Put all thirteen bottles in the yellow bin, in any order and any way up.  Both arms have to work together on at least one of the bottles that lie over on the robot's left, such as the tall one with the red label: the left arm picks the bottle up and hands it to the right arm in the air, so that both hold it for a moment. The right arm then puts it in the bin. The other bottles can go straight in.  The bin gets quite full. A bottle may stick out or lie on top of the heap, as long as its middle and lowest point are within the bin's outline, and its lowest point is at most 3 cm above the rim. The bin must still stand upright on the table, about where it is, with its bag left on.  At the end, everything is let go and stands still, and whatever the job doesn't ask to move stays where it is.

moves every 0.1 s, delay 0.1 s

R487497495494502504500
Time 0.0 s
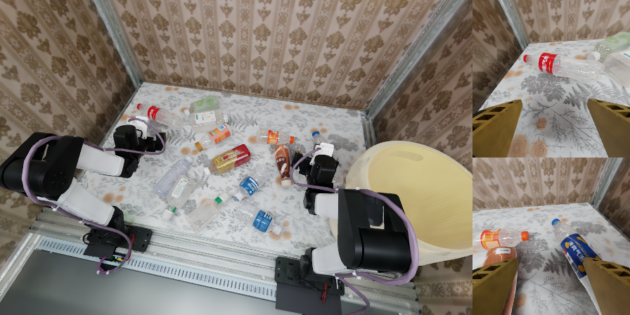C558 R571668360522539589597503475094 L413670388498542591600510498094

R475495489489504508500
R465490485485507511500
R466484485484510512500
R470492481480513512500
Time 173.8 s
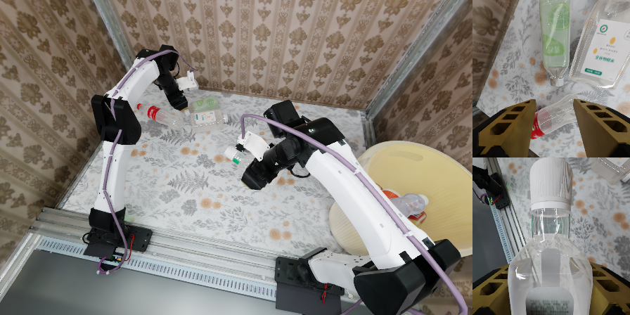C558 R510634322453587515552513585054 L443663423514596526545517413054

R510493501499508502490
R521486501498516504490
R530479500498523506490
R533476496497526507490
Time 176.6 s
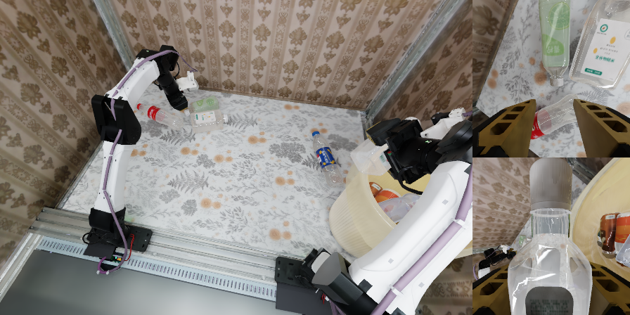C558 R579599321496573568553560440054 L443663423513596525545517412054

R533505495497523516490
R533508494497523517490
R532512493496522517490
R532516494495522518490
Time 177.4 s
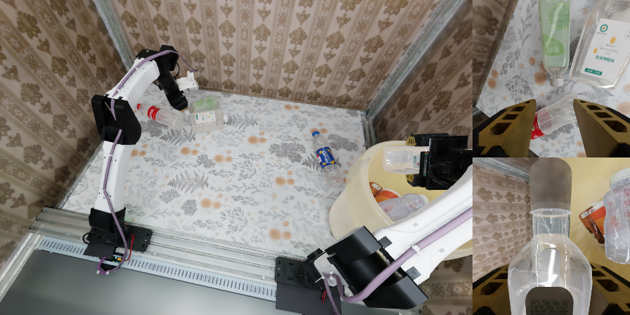C558 R599606318503577563500563422054 L443663423513596525545517412054

R527542497490524516490
R527543498489525515490
R526544498489525514490
R526544499489526513490
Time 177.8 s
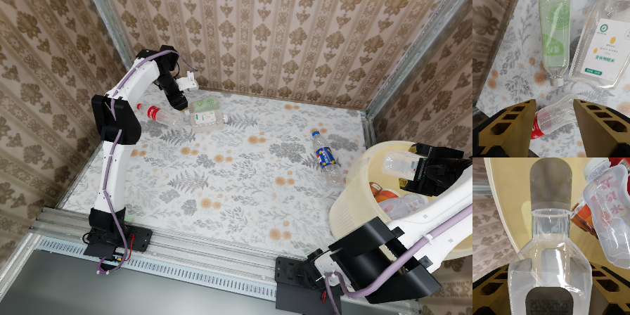C558 R604617318501583556473555421054 L443663423513596525545517412054

R520542499492519509490
R515538498494512504490
R510529499495506501490
R508519499496504498490
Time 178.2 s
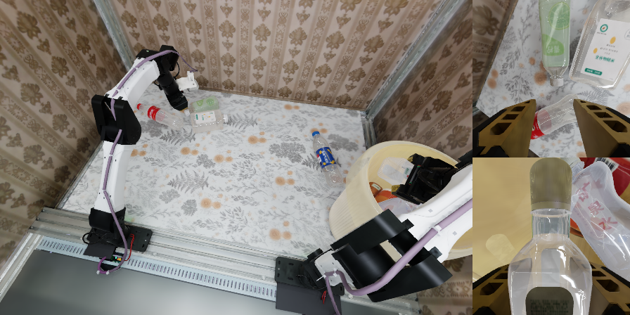C558 R608630317501586551453545424054 L443663423513596525545517412054

R507509498497502497518
R504506497497502498518
R502503496497501498516
R501504496496501499500
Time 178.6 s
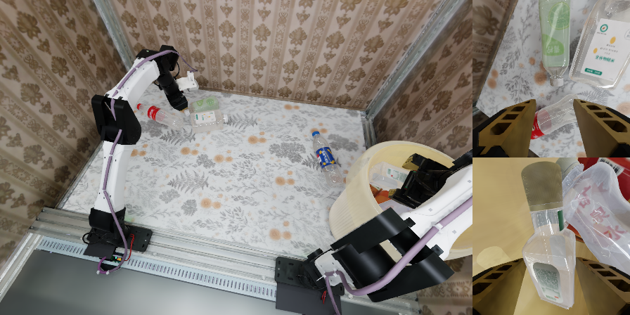C558 R610632318503586551452546425070 L443663423513596525545517412054

R500504495496501499500
R499504495496501499500
R497491489497500500500
R496477482
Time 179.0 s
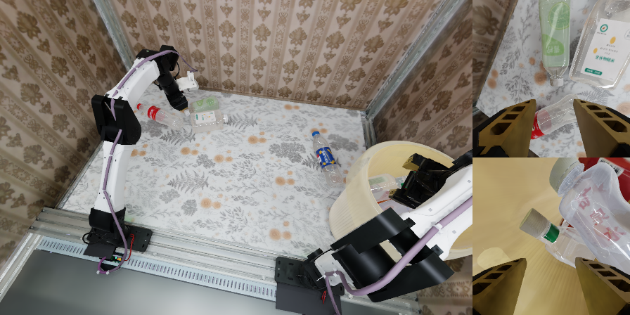C558 R610632318504586551452546425070 L443663423513596525545517412054

R496474482
R493466480497498497500
R487466478495496495500
R486471480495495495500
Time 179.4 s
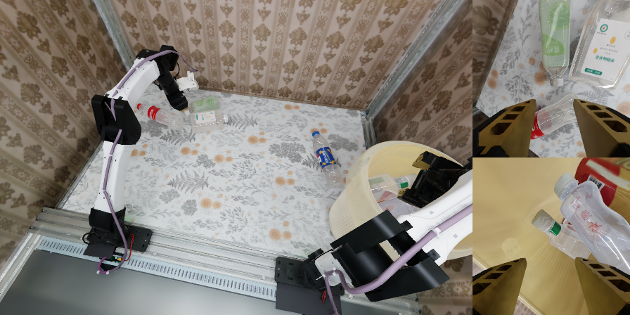C558 R610624315507586551454548425070 L443663423513596525545517412054

R485471479494494490500
R483472478492492487500
R483469478491490482500
R483467479490489479500
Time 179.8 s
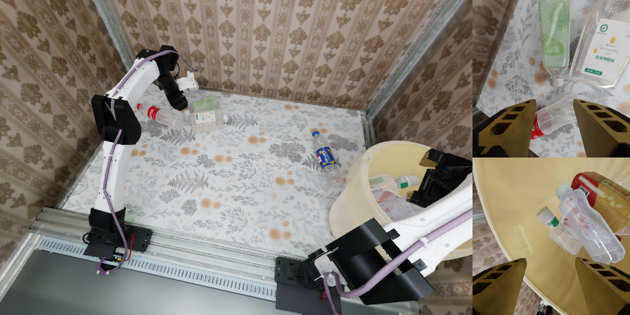C558 R607616310514587548462549421070 L443663423513596525545517412054

R483470480489488477500
R483472481489488477500
R490481485491491484500
R492482486491492484500
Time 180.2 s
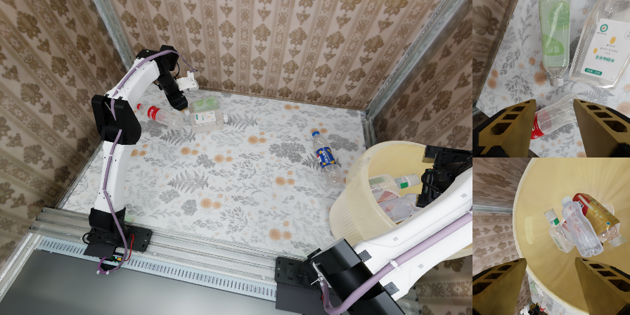C558 R602607305529585544483550415070 L443663423513596525545517412054

R494484488491493485500
R493483489492493485500
R495485490494495488500
R496485490495496489500
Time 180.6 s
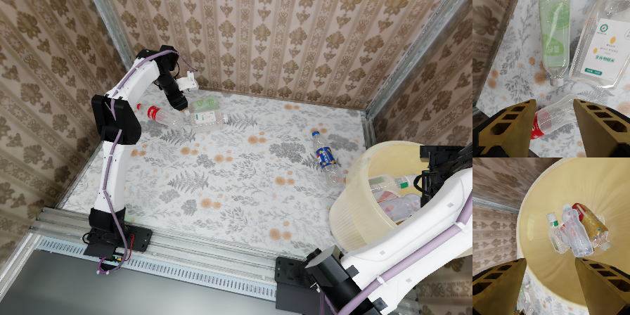C558 R600603303537583542495546412070 L443663423513596525545517412054

R497488491495496490500
R497487492495495490500
R496486492495495489500
R496486493495495489500
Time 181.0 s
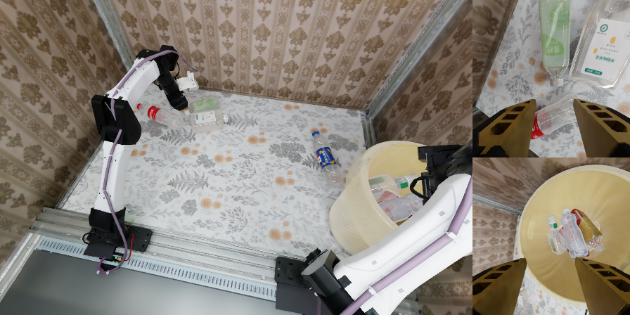C558 R599601301542581540502544410070 L443663423513596525545517412054

R496486493495496489500
R498488493496497491500
R500490494497498493500
R502492495498499495500
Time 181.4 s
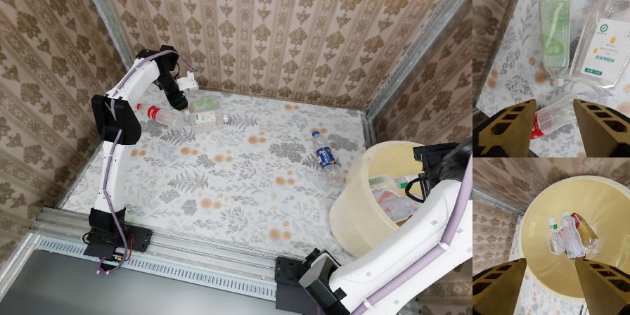C558 R597599300546579540509541409070 L443663423513596525545517412054

R502492497499499496500
R502493497499499497500
R501493497499499497500
R501494498
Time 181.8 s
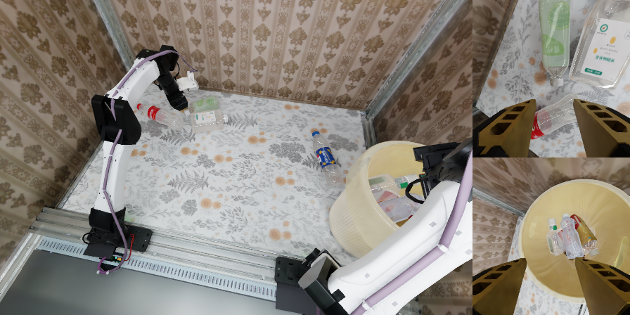C558 R598598300548578540511540409070 L443663423513596525545517412054

R501498498
hold
R501502500
R501502500
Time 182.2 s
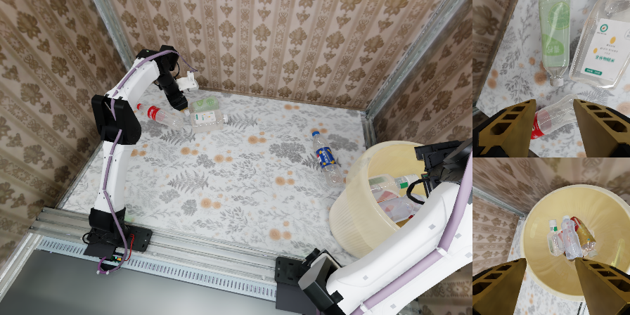C558 R597596300549577540512540409070 L443663423513596525545517412054

R502501500
hold
hold
hold
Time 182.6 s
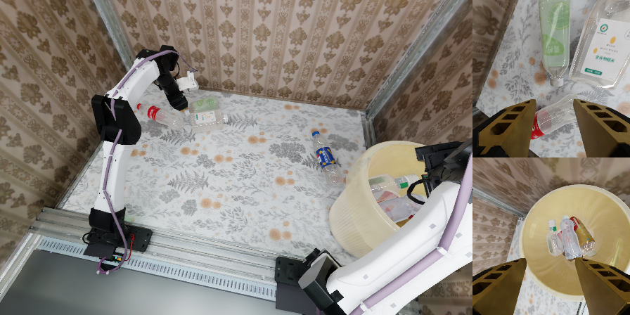C558 R598596299549578540512539409070 L443663423513596525545517412054

hold
hold
hold
hold
L495499500499491498540
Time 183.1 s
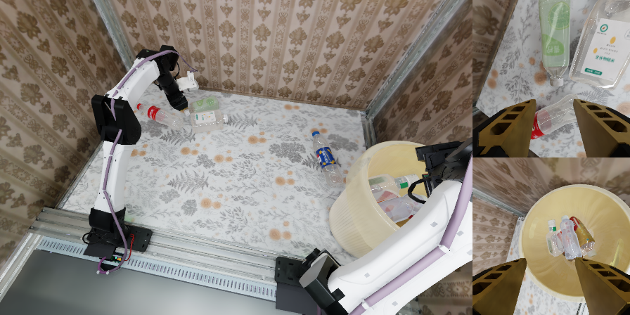C558 R598597299549578539512539409070 L443663423513596525545517412054

L490499500498483497540
L486498501498476496521
L483494503499472495500
L481491504501470495500
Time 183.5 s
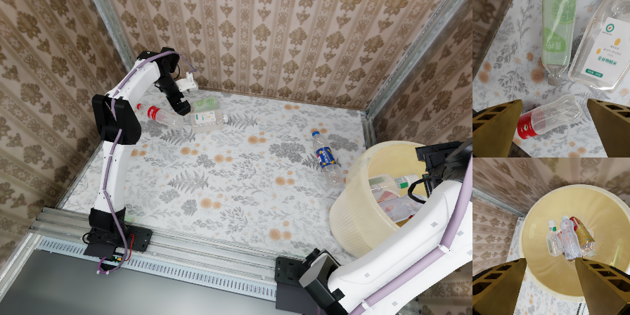C558 R598597299549578539511539409070 L442666422512597523556512418093

L478487506502468494500
L476482508505467494500
L476472512508466494500
L477468513509466494500
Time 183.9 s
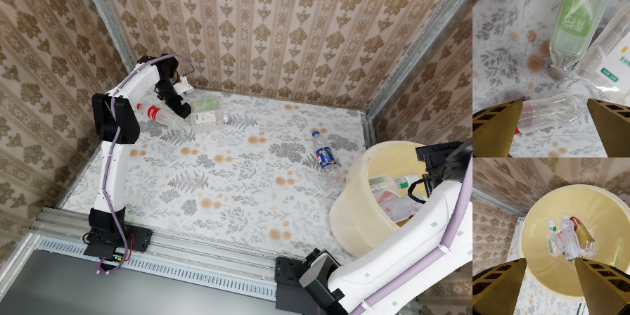C558 R598597299549578539511539409070 L437671420508598518576505435093

L478465514510466494500
L478467512509467494500
L477469510509467495500
L476470510509467495500
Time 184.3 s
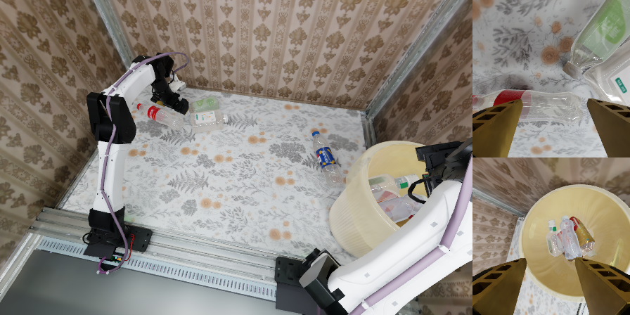C558 R598597299549578539511539409070 L433670420505598520592503460093

L476470510509467495500
L476469511510467495500
L475469511510467495500
L475470510509467495500
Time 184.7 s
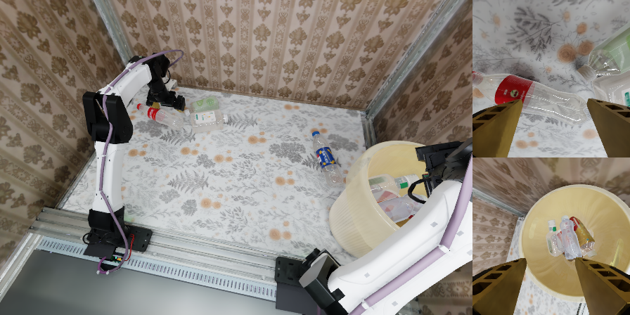C558 R598597299549578539511539409070 L428670420502598521599501487093

L475470510510467495500
L475470510510467495500
L475470509510467496500
L475469509510467496500
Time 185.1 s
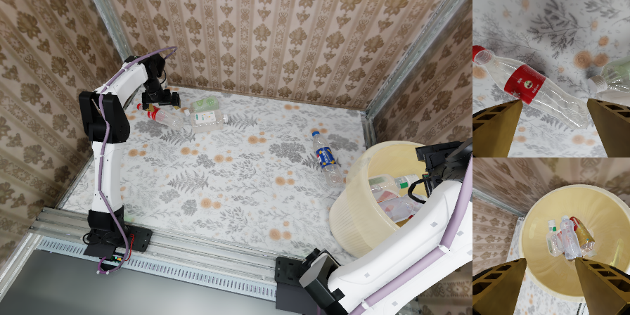C558 R598597299549578539511539409070 L422670420499598521599498516093

L475469508510467496500
L474469508510467496500
L474469507510466496500
L474470506509466496500
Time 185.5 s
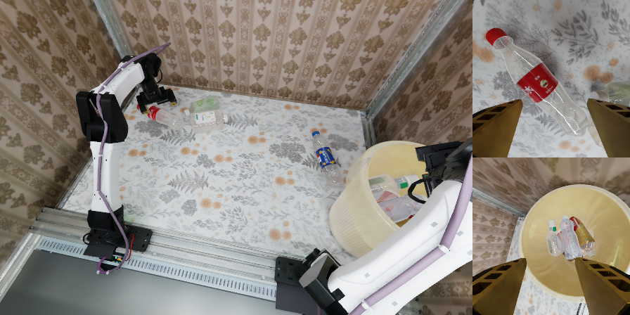C558 R598597299549578539511539409070 L418670421496598522590494543093

L474470505509466496500
L478470505509475498500
L479470505509477498500
L480470505508478499500
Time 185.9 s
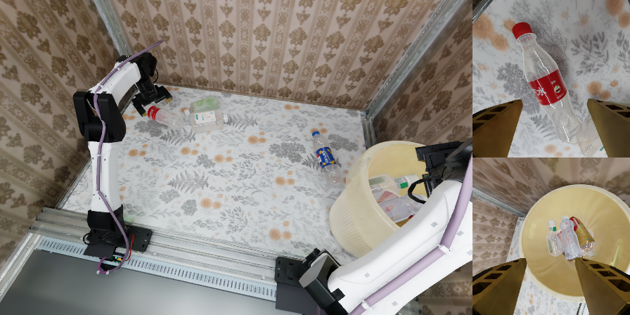C558 R598597299549578539511539409070 L413670421493597522576491565093

L480470504508478499500
L478470504508478499500
L478470504508478499500
L478470504508477499500
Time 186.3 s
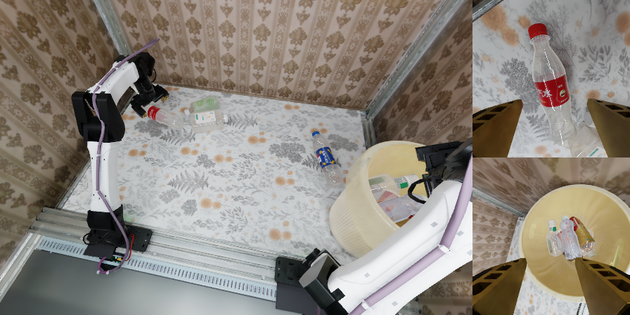C558 R598597299549578539511539409070 L411670421492597521563489577093

L481470505508481499500
L484470505508487500500
L486472505507491501500
L487473504506494502500
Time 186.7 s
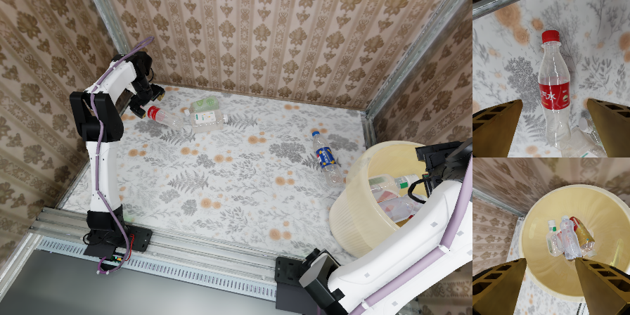C558 R598597299549578539511539409070 L408669421491597521552487584093

L488473504506495502500
L488473505506495502500
L489476504506496502500
L493481502505498501500
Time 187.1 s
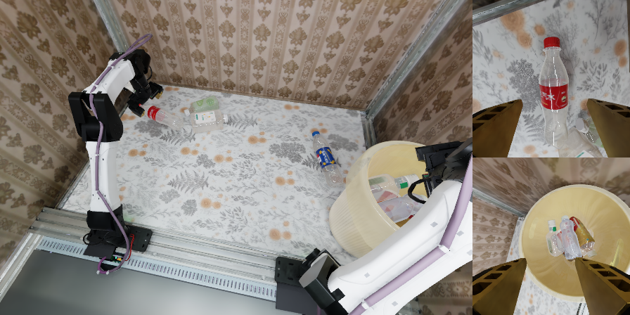C558 R598597299549578539511539409070 L407666422489597523549485586093

L497487500503499501500
L500494500
hold
L502505499
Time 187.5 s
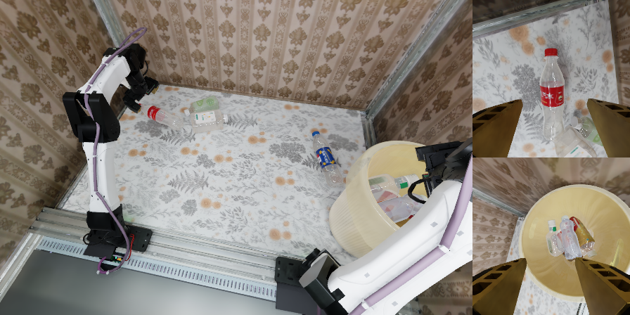C558 R598597299549578539511539409070 L405661422487596527547482586093

L502504500
L502504500
L502504500
L502504500
L502504500
L502504500
L501504500
L500504500
L500504500
L501504500
L501504500
L500504500
L500503500
L500503500
L500518502
L500533504499499499500
L500545504
L500548510
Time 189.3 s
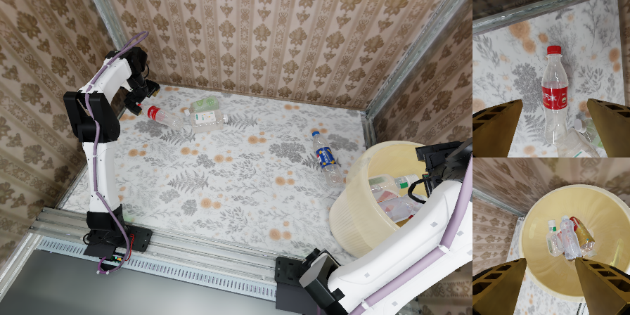C558 R598597299549578539511539409070 L405666421487596524547485587093

L500548516503499499500
L500541518504499499500
L499529515504499499500
L499518512504499499500
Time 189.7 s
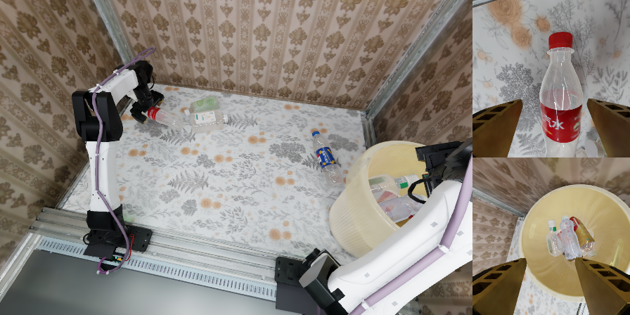C558 R598597299549578539511539409070 L405680422487597522547487587093

L499509509504499499500
L499507506
L499508503
L499507502
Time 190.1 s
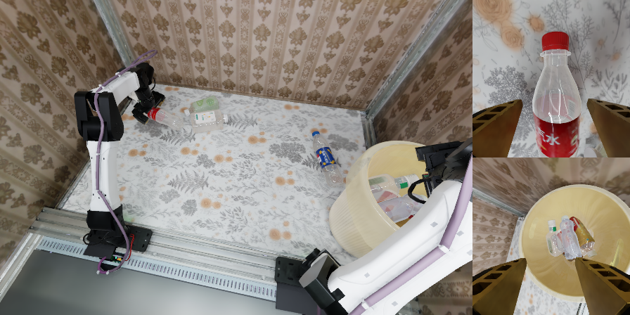C558 R598597299549578539511539409070 L405681424487596525547484587093

L499506502
L499506502
R487500509503495502523 L499505502
R474500518505490505523 L499503502
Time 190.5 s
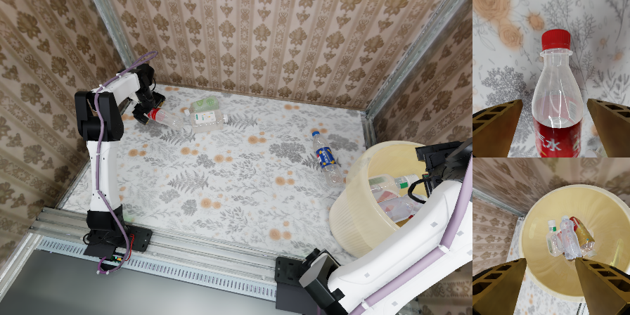C558 R598597300549578539512539409076 L405682425487596525547484587093

R468500522506488506512 L499502501
R463500523507488508500 L499502500500500500460
R461501522507488510500 L499502499499500500460
R463502520506489511500 L499501499499500500460
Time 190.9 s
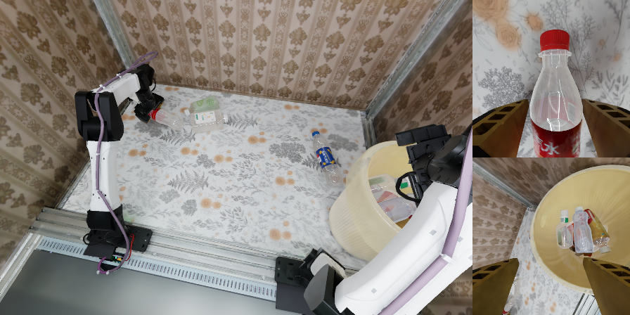C558 R589596307539577550524544413093 L405683425487596526547483587067

R462502519505489513500 L499501499499500500460
R461503520504488514500 L499501499499500500460
R463503519503489513500 L499501499499500500460
R463505521502488514500 L499501499499500500460
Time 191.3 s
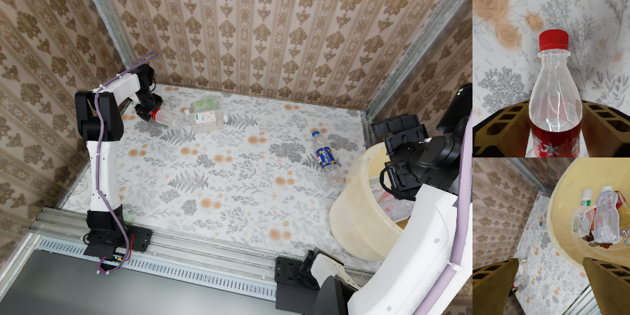C558 R577595314523577560532552421093 L405683425487596526547483587058

R462507523501488515500
R461510525501486516500
R460512527501485516500
R461516531501485517500
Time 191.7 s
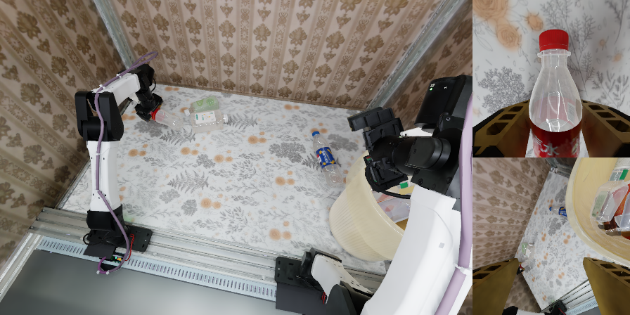C558 R565595318505576565538558428093 L405683425487596526547483587058

R460518533501484517500
R464516532501486516500 L503486497
R467514530502487515500 L505471494500501499490
R471512528502488513500 L507460493
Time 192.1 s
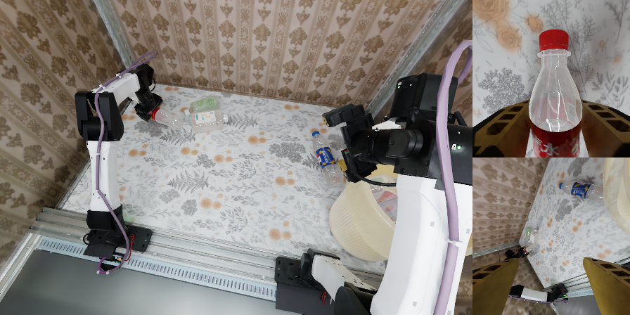C558 R554600325483576563540563434093 L404683425487596525546483587058

R471511525503488512500 L518454490502505495490
R470512525502488512500 L528449487504507492490
R470514525502488512500 L538446483505510489490
R470514525501488513500 L544442480507512488490
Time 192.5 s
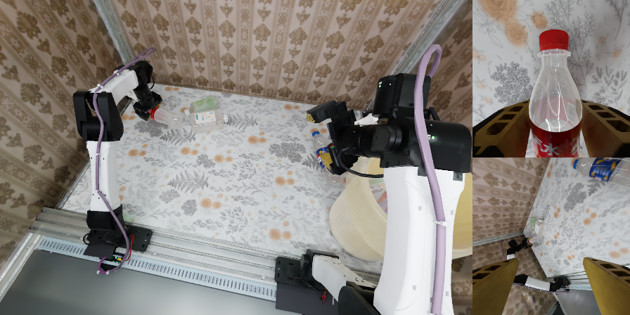C558 R546603331469572562541569440093 L406678422491597522547485587058

R469514524501488513500 L551444478508514487490
R469513524502488513500 L553451477508515487490
R468514523502487513500 L554456478508516486490
R469514523502487513500 L553457480509516486490
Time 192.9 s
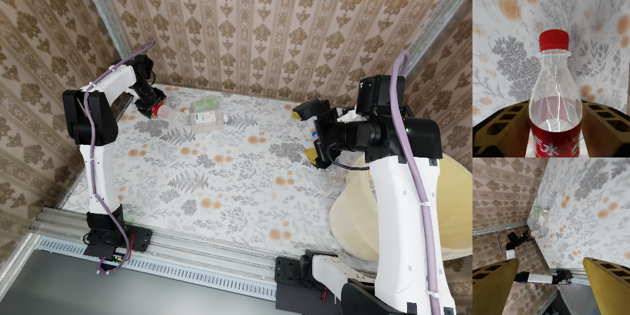C558 R538607336455568558540574446093 L416669416502597524552478583058

R469513522501487512500 L552456483510516486490
R468513522501487512500 L553454484512516485490
R467514521501487513500 L554453484513516484490
R468514520501487513500 L553454483513516484490
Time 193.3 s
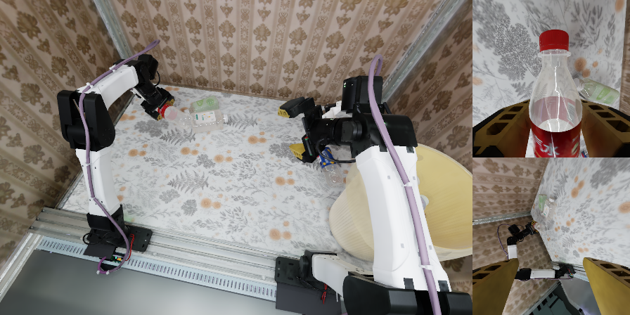C558 R530610341442562553539579452093 L428664410516596524557471577058

R468515520501487513500 L554454483513516484490
R468514520501486513500 L555454482513517484490
R468514518501487513500 L554454481513516484490
R464516520502485514500 L554454480514516483490
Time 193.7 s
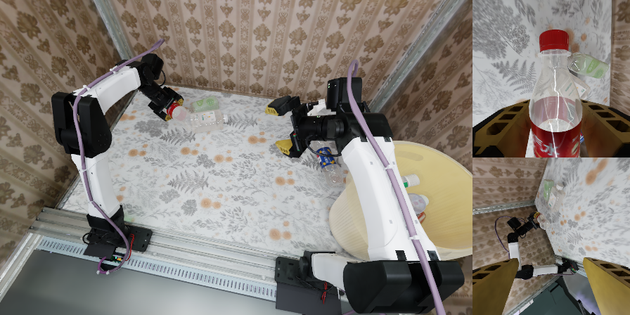C558 R522614347430554547536583457093 L441659405530592525561461569058

R460518521502483515500 L553453479514516482490
R457519523502481517500 L554453479514516482490
R456519523502480517500 L554452479514516482490
R460516520502482516500 L555452478514516481490
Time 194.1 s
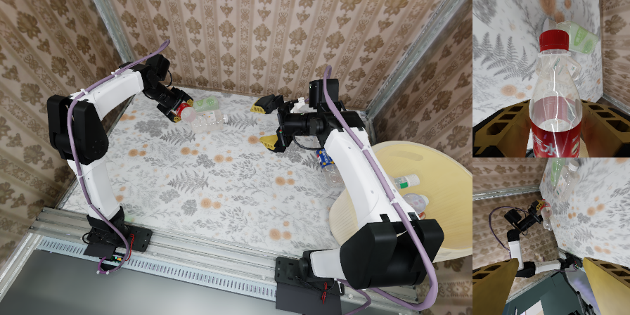C558 R512619353418544536531588464093 L453653399543587525563451560058

R463513516503483515500 L554452477513516481490
R468511512502485514500 L550452478513515481490
R476509506501488511500 L539456483512512484490
R480510504500490509500 L535458483511510485490
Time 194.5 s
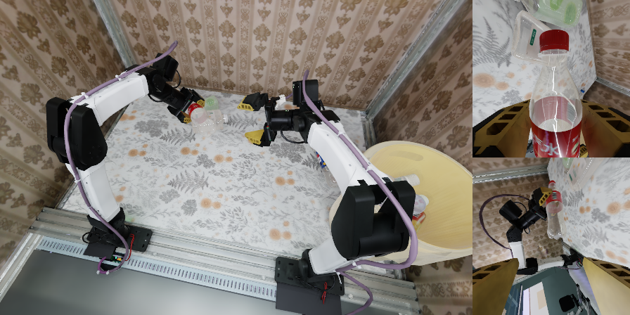C558 R503622360409532526525592471093 L465649395555580523564441550058

R482511503499491508500 L532459484511509486490
R482513503498491507500 L531460483510509487490
R483515502497491506500 L529460484510508487490
R485514501497492505500 L526461485510508488490
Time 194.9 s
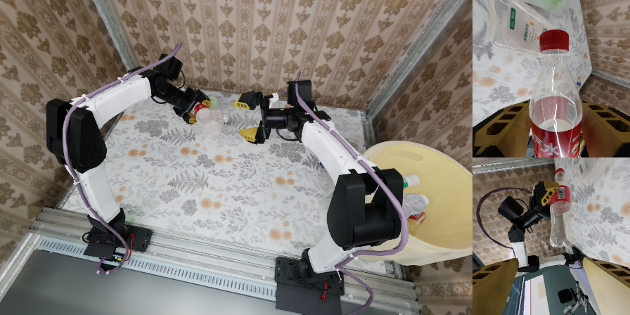C558 R499623362406526521520594474093 L471646392561576522562436545058

R487511500498493504500 L523462486510507488490
R487509500499494504500 L522462486510507489490
R488508500499494504500 L521463486509507489490
R488508501498494504500 L521463486509507489490
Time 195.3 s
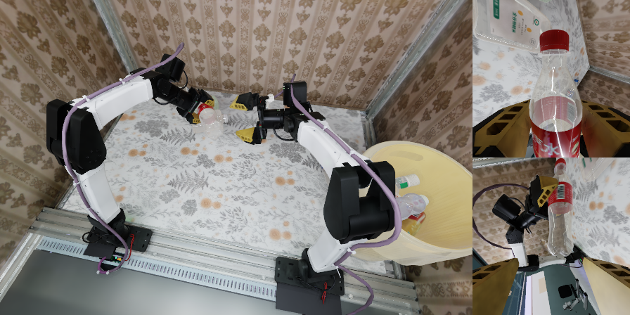C558 R497624363404523517519595475093 L475645391565573521561434543058

R488510501497494504500 L521463486509507489490
R490509500497495503500 L518464487509506490490
R491506499498496503500 L516465487509505491490
R492504498498496502500 L514466488509505491490
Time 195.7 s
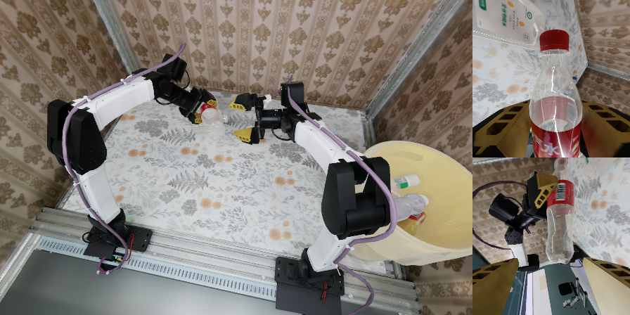C558 R496625363404522515518595475093 L477644390567572521561432541058

R493505498498496502500 L513466488509505492490
R493506497498496502500 L512466489509505492490
R493506498498496501500 L512466489509505492490
R494506498498497501500 L511469491508504492490
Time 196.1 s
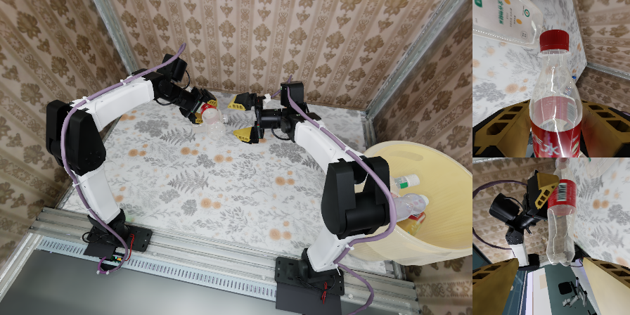C558 R495625363403521514517596476093 L478643389568570521560430539058

R496505499 L507476495506503494490
L503488498503501497490
L501498500
L500502500
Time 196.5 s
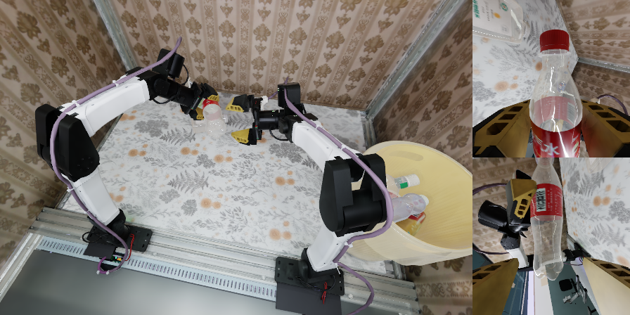C558 R494626363403520512517595475093 L480635388573564523557424533058

L499502500
L500502500
L500502500
L499502500
L499502500
L499502500
L499502500
L499502500
L499502500
L499502500
L499502500
L499502500
L499502500
L499502500
R486500502 L499502500
R471500505 L499502500
R468500506 L499502500
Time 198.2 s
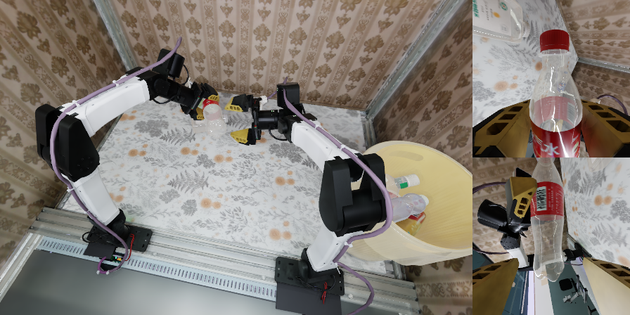C558 R492626362403520510517595475093 L480635387573564523556424533058

R465501510502502499500
R466499515503504500500
R475495516505505500500
R484494513504505500500
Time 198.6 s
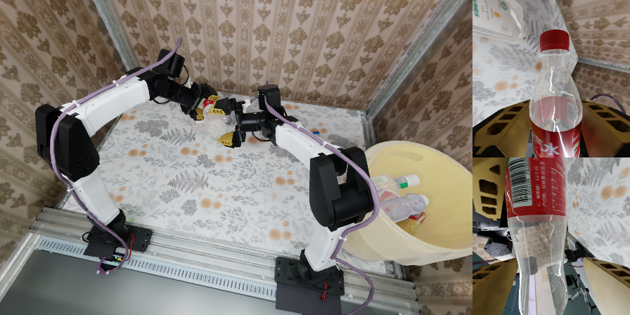C558 R479630362402521506518594473093 L480635387573565523557424533058

R494492513504506500500
R499490512504505500500
R500491512504504500500
R500491510504504500500
